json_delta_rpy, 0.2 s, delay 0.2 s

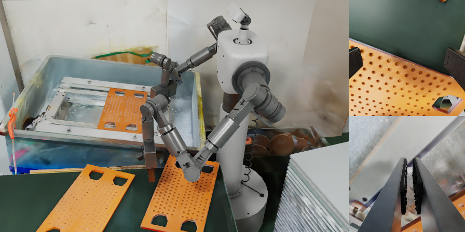R 383 -199 -22, 11 -5 -99, 79 61 6, 5. L 478 429 80, -1 -1 -100, 4 -100 1, 94. Camera 504 1620 1180, -9 -82 -56, -99 11 0

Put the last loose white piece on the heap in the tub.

{"right": {"position": {"x": 2.2, "y": -1.4, "z": -0.2}, "rotation": {"roll": 0.0, "pitch": -0.2, "yaw": -0.4}, "grip": 0.00}}
